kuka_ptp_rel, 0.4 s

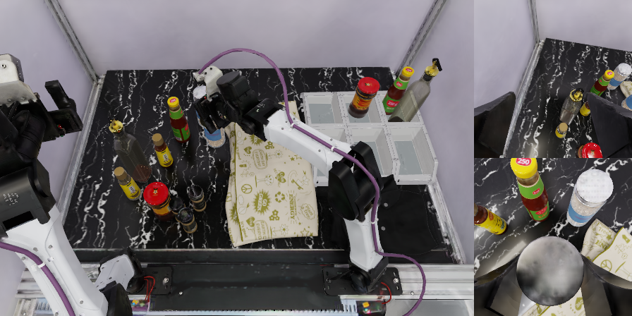R joints 44 116 104 -19 -3 -2, 413 101 197, 58 62 -53, 73 -68 0, 59. L joints 25 57 100 -55 13 3, 230 380 462, 96 21 -20, 22 -98 1, 86. Camera -177 6 953, 51 2 -86, 0 -100 -2

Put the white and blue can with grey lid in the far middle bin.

R: PTP_REL {A1 0.03, A2 0.35, A3 0.53, A4 -0.28, A5 0.08, A6 -0.08}
R: GRIP(18.0)
